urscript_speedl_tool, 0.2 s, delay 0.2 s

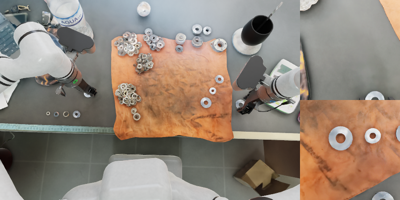R 332 692 144, -1 100 0, 56 0 83, 45. L -199 693 185, 0 100 0, 91 0 -42, 39. Camera 716, 2 98 22, 100 -2 0

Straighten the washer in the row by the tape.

speedl(in_tool([0.002, -0.002, 0.021, 0.00, 0.00, 0.00]), a=5) # right
rq_move(65) # right
speedl(in_tool([0.003, 0.000, 0.021, 0.00, 0.00, 0.00]), a=5) # left
rq_move(93) # left
